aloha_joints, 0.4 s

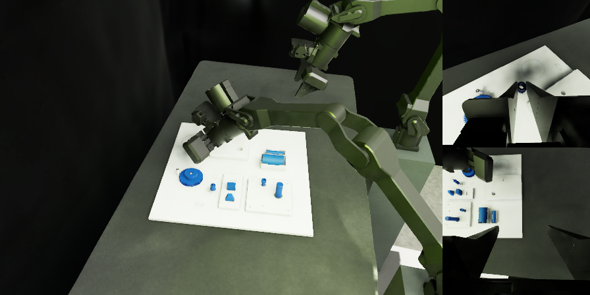R joints 6 82 73 -55 0 0, 336 -215 170, 43 5 -90, 10 -99 0, 86. L joints -28 142 119 -22 -3 -3, 575 -46 55, 65 -28 -71, -40 -92 0, 12. Camera 346 694 693, 17 -74 -65, -97 -23 0
[-0.488, 2.483, 2.079, -0.385, -0.057, -0.052, 0.14, 0.096, 1.438, 1.274, -0.968, -0.006, 0.000, 1.00]

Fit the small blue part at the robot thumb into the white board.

[-0.482, 2.478, 2.101, -0.407, -0.054, -0.043, 0.05, 0.096, 1.438, 1.274, -0.968, -0.006, 0.000, 1.00]
